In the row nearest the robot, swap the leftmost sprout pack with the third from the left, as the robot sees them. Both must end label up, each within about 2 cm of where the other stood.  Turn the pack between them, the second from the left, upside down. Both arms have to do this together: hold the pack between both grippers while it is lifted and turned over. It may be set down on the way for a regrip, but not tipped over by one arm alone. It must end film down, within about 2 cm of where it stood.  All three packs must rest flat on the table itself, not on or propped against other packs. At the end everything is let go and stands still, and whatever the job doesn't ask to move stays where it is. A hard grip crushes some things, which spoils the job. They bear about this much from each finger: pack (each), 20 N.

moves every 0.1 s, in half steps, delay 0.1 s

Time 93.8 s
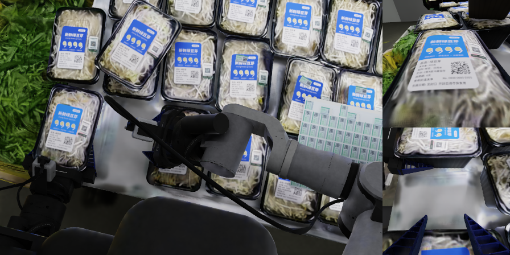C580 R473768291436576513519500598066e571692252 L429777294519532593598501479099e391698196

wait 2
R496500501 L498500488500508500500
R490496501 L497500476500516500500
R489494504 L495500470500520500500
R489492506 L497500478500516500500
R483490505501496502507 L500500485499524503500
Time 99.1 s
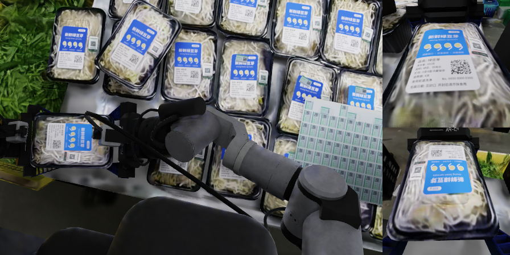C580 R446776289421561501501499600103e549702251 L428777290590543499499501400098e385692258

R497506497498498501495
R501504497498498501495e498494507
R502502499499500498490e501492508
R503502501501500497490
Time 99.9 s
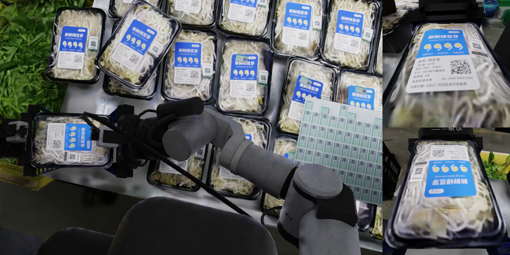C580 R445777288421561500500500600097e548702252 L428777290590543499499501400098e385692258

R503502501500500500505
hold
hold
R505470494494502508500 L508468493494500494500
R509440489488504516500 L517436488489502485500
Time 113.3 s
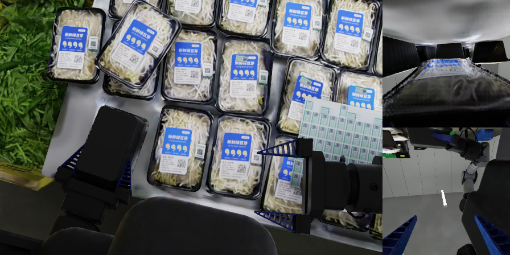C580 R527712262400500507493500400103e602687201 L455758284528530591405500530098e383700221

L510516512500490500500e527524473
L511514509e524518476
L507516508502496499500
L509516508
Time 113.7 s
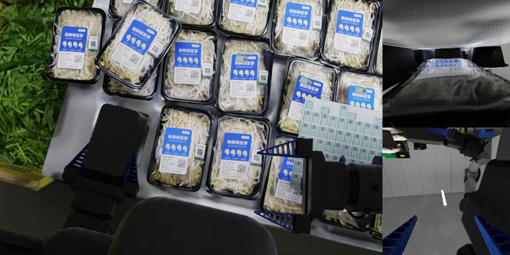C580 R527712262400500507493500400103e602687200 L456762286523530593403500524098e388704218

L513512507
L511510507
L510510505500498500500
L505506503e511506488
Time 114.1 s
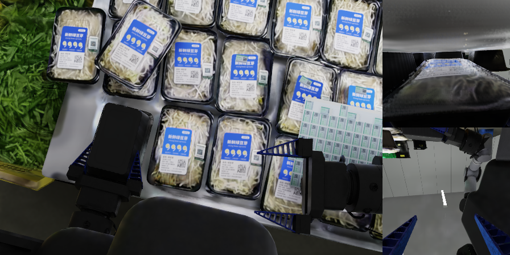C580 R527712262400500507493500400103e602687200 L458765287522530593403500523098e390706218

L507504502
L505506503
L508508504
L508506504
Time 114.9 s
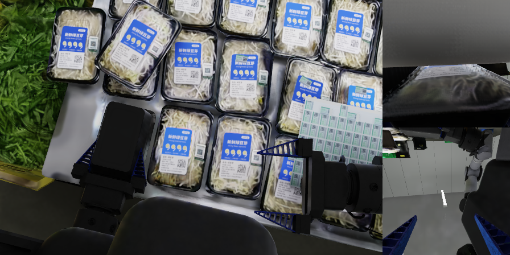C580 R527712262400500507493500400103e602687200 L459768288522530593403500523098e393708217

L507504502
L507506502
L508508504
L509506503
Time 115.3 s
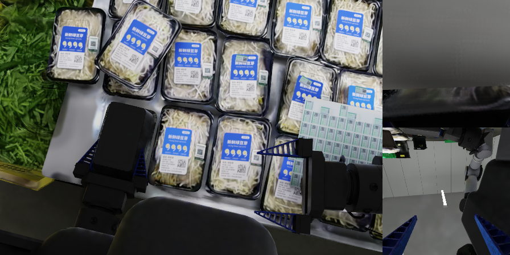C580 R527712262400500507493500400103e602687200 L460769289522530593403500523098e394709217

L509506501
L506504500
L504502499
L504502499500502500514
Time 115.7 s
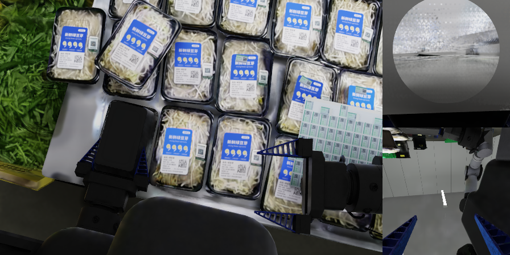C580 R527712262400500507493500400103e602687200 L460770289521529593403500522098e395710218

L504502499500502500506
L504500499500502500505
hold
hold
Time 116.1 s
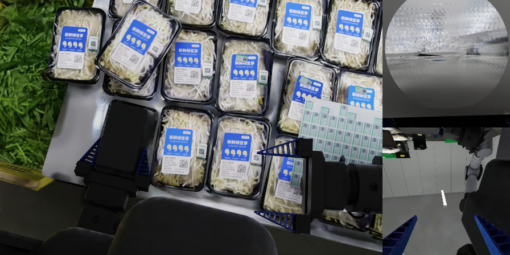C580 R527712262400500507493500400103e602687200 L461770289522529593403500523103e395710217

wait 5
L497496490
L495490478
L493488473
L493488473
L495492483
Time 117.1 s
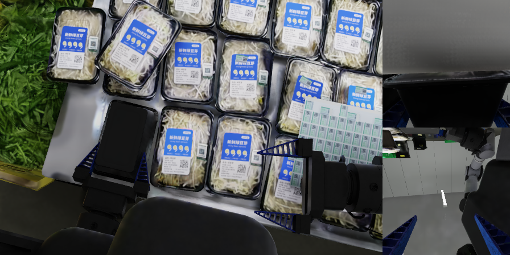C580 R527712262400500507493500400103e602687200 L460767285523529593403500524103e393708216

L494494481
L493490477
L493488473e496488468
L492488473e495486466
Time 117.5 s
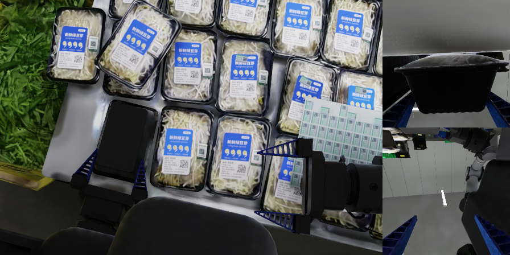C580 R527712262400500507493500400103e602687200 L459765281523529593403500524103e392706213

L493494483
L479478481501504510500
L462458474502508518500
L451450478500512525500
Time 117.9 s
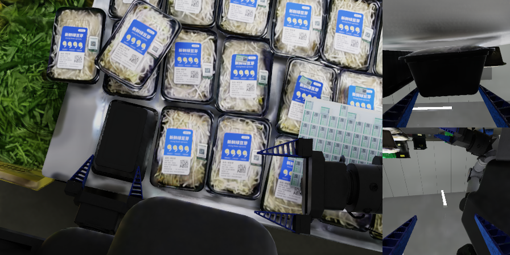C580 R527712262400500507493500400103e602687200 L455760276524530592404493527103e387700210

L450448489500514527500
L448448494503514529500
L448448494501514529500e448416508
L470468497512524559500e469440495
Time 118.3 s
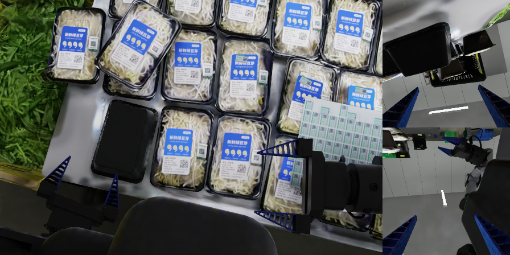C580 R527712262400500507493500400103e602687200 L445750274527535590412472538103e377688211

L489488499525534586500
L498500501530536593500
L498500501528536596500
L498500501528536596500
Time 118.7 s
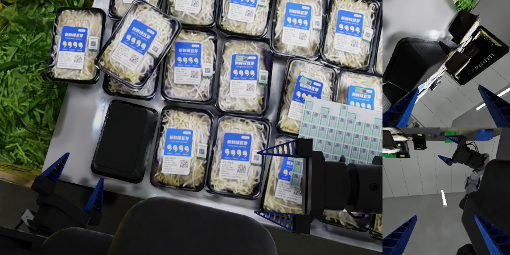C580 R527712262400500507493500400103e602687200 L444749274528535590464417543103e373681210

L496500499528536594500e500484475
L496500499528536594500e504484467
L496498501528534594500
L498500501530536595500
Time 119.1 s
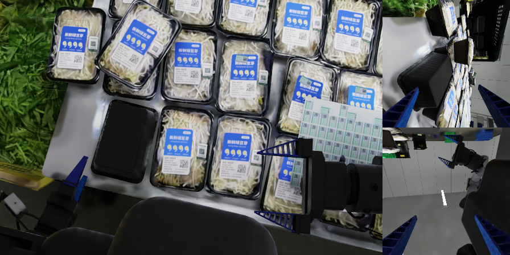C580 R527712262400500507493500400103e602687200 L444749274527535589540411523103e374678206

L498500501530536593500
L498500501528536594500
L498500501528534596500e516496459
L502500512518522555500e514502470
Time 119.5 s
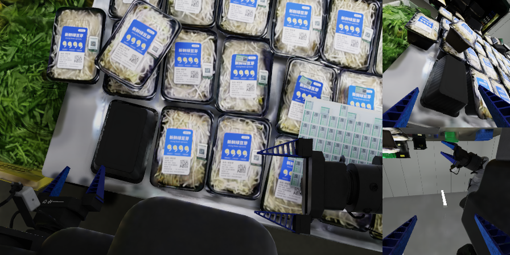C580 R527712262400500507493500400103e602687200 L444749274528535589591461487103e375678203

L501504523507508515500
L503502530506506506500
L505504530504506507500
L507504529504506505500
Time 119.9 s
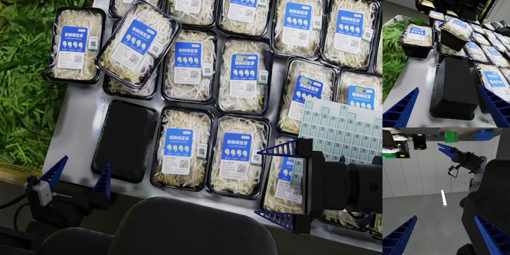C580 R527712262400500507493500400103e602687200 L445749279530534589593470480103e376679202

L507504529506508505500
L505506530506508506500
L502504520504504505500
L502502520503504503500
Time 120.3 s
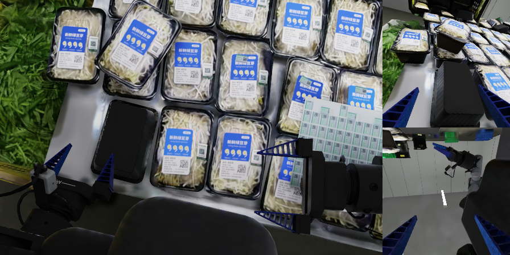C580 R527712262400500507493500400103e602687200 L446750284533532589593474475103e376682205

L505504523504506505500
L505506530504506507500e504512507
L505506530504506505500
L503504530506506505500
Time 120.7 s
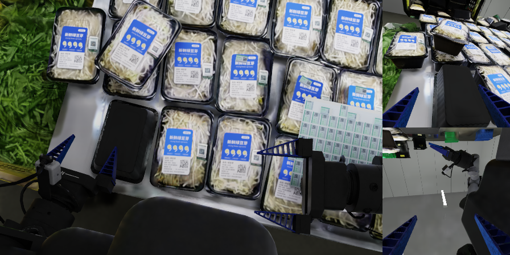C580 R527712262400500507493500400103e602687200 L448751289537531588592477470103e376684207

L505504530506508506500
L505504530504508507500
L502504520504504505500
L502504520504504505500
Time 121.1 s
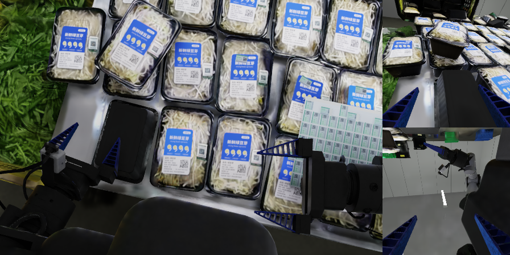C580 R527712262400500507493500400103e602687200 L449751294540529587592482464103e376686211

L505506523504506505500
L505504530506506505500
L503504530506506506500e505512509
L505504530504506507500e505512509
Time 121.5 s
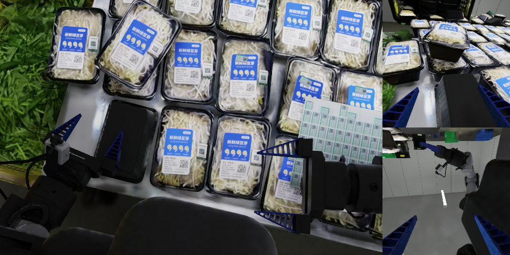C580 R527712262400500507493500400103e602687200 L451752299543528586590487459103e376688214

L505504530504506505500
L505504528506506505500
L502504520504504505500
L502504518503504503500
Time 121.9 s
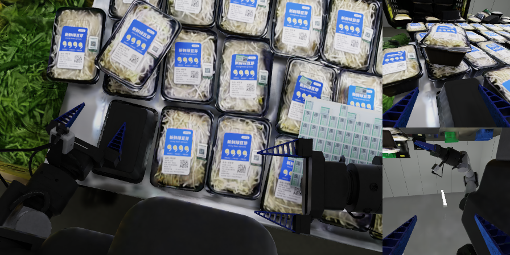C580 R527712262400500507493500400103e602687200 L453753304546528585589491455103e377690216

L502502520503504503500
L502504520504504505500
L502502518503504503500
L500502515503504503500
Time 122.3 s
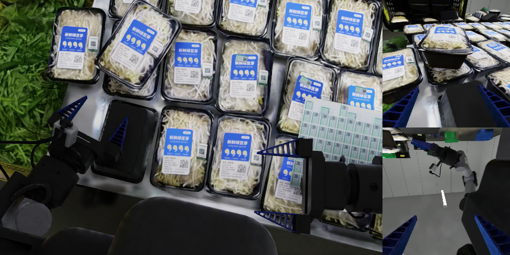C580 R527712262400500507493500400103e602687200 L454754308548527584587494452103e377691219

L500502515
L500502515501502502500
L500502513501502502500
L499502511503502503500
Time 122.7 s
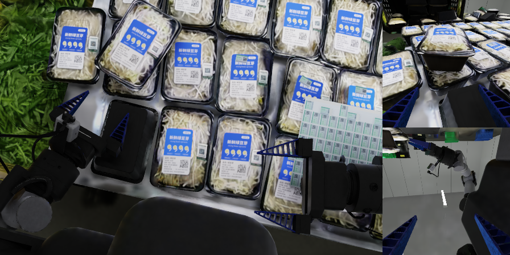C580 R527712262400500507493500400103e602687200 L454754310550526583586496450103e377692221

L501504510
L501504510501502502500
L501502510
L499502511501502502500
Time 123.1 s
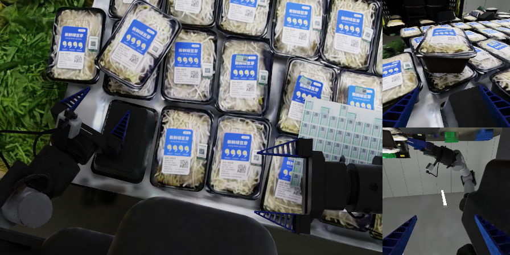C580 R527712262400500507493500400103e602687200 L455754312551526582586497448103e377693223

L499502511503502503500
L499502511e506506498
L501502510501502502500
L499502511
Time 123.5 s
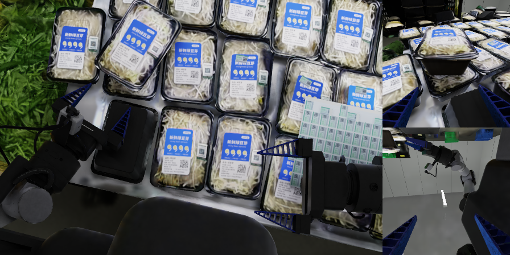C580 R527712262400500507493500400103e602687200 L455754314552526582585499447103e378693224

L499502509503502501500
L497502505
L499502503
hold
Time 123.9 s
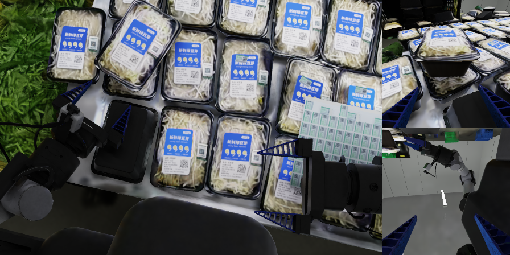C580 R527712262400500507493500400103e602687200 L455755315552526581584500446103e378694224

hold
hold
L506504511
L510506520
L514506525
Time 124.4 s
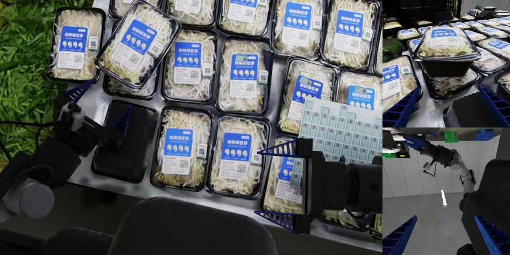C580 R527712262400500507493500400103e602687200 L457755317552526581584500446103e379695225

L511504522
L512502524
L514502525
L515500527
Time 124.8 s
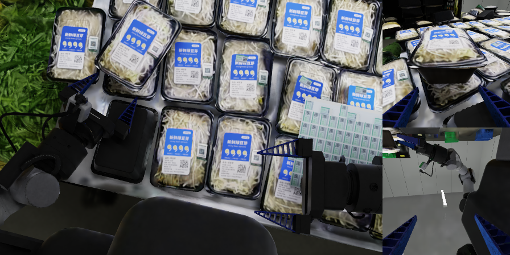C580 R527712262400500507493500400103e602687200 L460756321552526581584500446103e381698228

L514500525
L510500518e500496532
L510500518e496492539
L512502519
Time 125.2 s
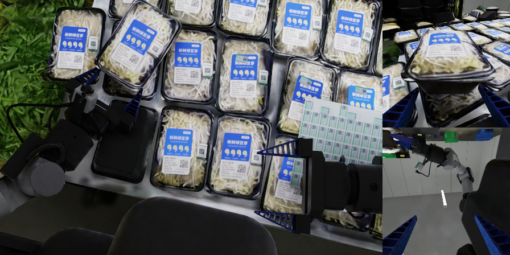C580 R527712262400500507493500400103e602687200 L462756325552526581584500446103e383700232

L514500519
L512502517
L511502515e499488542
L509502514e497484549
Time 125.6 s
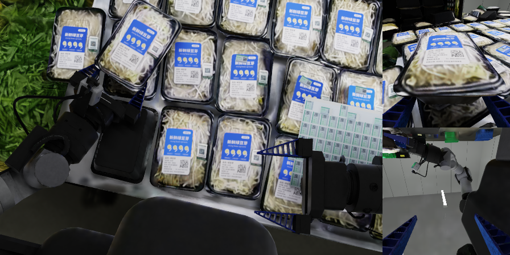C580 R527712262400500507493500400103e602687200 L464756329552525582584500446103e384700238

L508502512
L507502510
L506502511
L507502508e499486536
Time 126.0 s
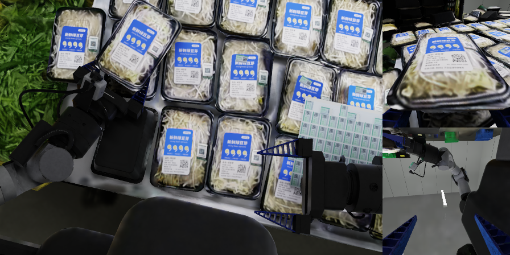C580 R527712262400500507493500400103e602687200 L466756332552525581584500446103e384698244

L506502506e499480542
L505500509
L506502506
L503502510
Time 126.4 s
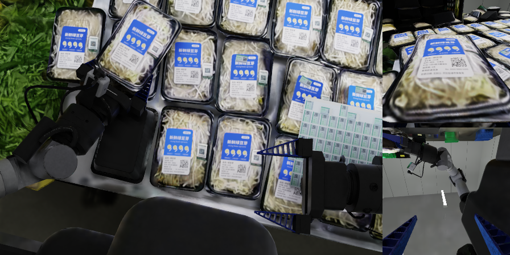C580 R527712262400500507493500400103e602687200 L467756333552525581584500446103e384696250

L506502506e503486530
L504502507e503482535
L504502507
L504502507
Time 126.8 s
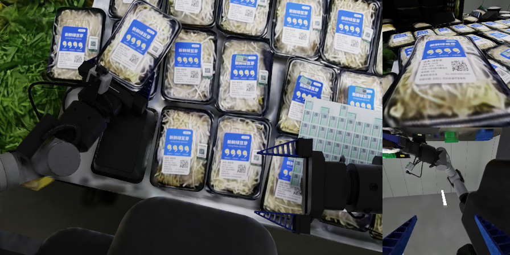C580 R527712262400500507493500400103e602687200 L468757335552525581584500446103e385695254

L503502510
L505502509e504488526
L504502505e503484529
L501500502501502502495
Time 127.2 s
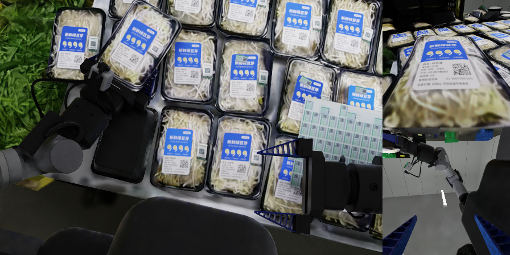C580 R527712262400500507493500400103e602687200 L469757336552525581584500446103e386694257

L498502501499502503495
L498500501501500502490
L500500500500500500490
L500500500500500500495
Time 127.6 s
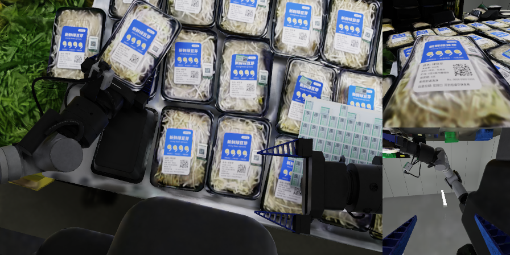C580 R527712262400500507493500400103e602687200 L469757336552526581584500446099e386693258

L500500500500500500495
L500500500500500500495
L500500500500500500505
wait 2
L496470495511494494500
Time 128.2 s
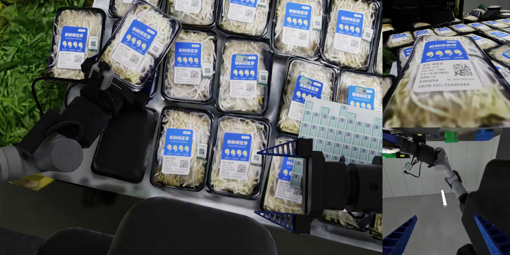C580 R527712262400500507493500400103e602687200 L469757336552526581584501446099e386693257

L493438492521488487500
L479438473519484486500
L462450460515484489500
L466472465509490495500
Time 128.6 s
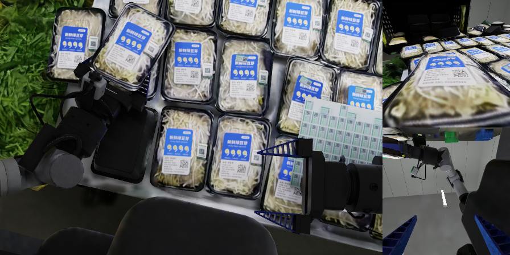C580 R527712262400500507493500400103e602687200 L464746331545511588589501454099e384694253

L476486476504494499500
L479492481
L479494479501496497500e491488499
L479492479503496497500e493490498
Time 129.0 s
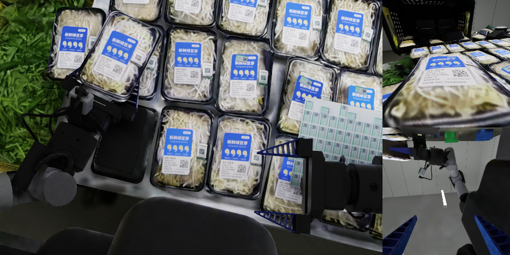C580 R527712262400500507493500400103e602687200 L459745327542509590591500458099e381693249

L483492480504496499500
L484492484
L484494484
L480494483502496499500
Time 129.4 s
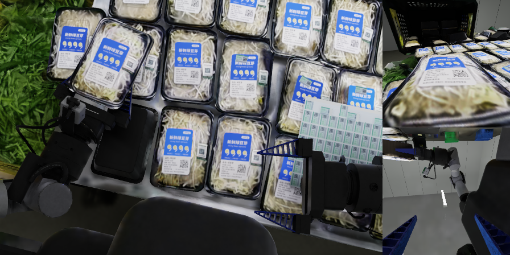C580 R527712262400500507493500400103e602687200 L455744323540508591592501460099e379691247

L477496480
L481496479
L479496481500496500500
L479496479
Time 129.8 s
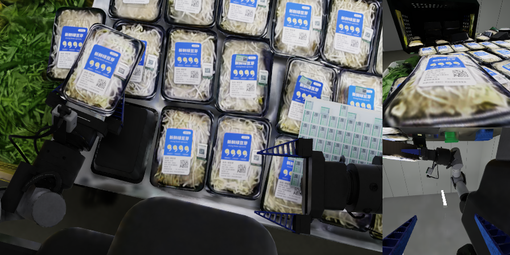C580 R527712262400500507493500400103e602687200 L451743319538508592592501462099e378690245

L479496479502496499500
L486496488
L488498487
L482496483500496500500
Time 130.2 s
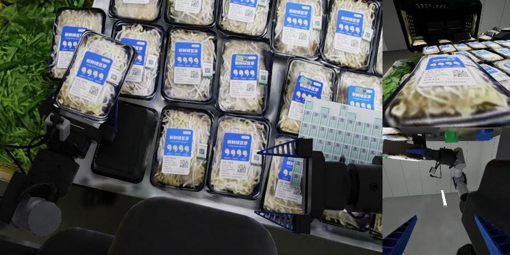C580 R527712262400500507493500400103e602687200 L448743316537507593593501463099e377689243

L477498480
L479498479501496497500
L479496481
L479498479500496500500
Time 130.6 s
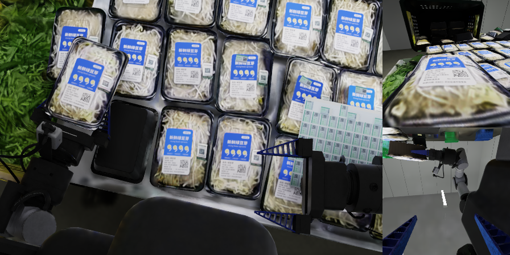C580 R527712262400500507493500400103e602687200 L444743312534507594594500466099e375687241

L477498480
L485498486
L483498486500496500500e495498477
L480498483e495498470
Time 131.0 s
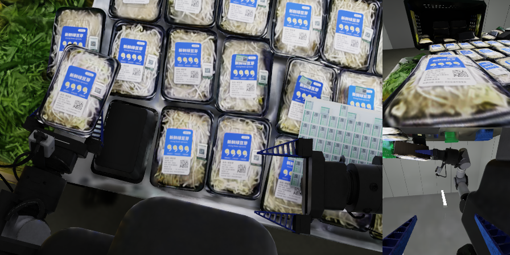C580 R527712262400500507493500400103e602687200 L440743308532508594595501468099e374686238

L479498479502496499500
L479498481
L477500482500496500500
L477500480
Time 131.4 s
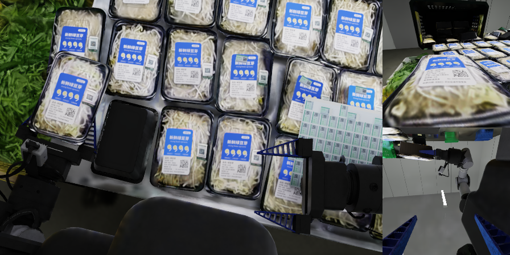C580 R527712262400500507493500400103e602687200 L435744304530508595595501470099e373685233

L479498479500496500500e496494468
L486498488e498498467
L482502489502496499500
L481502485502496499500
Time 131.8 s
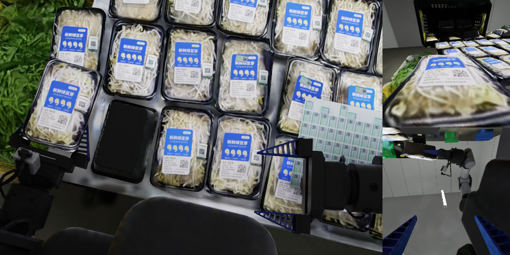C580 R527712262400500507493500400103e602687200 L432744301528508596596500472099e372684229

L477506482
L479506481500496500500
L479506479e502500466
L479506479500496500500e502500461
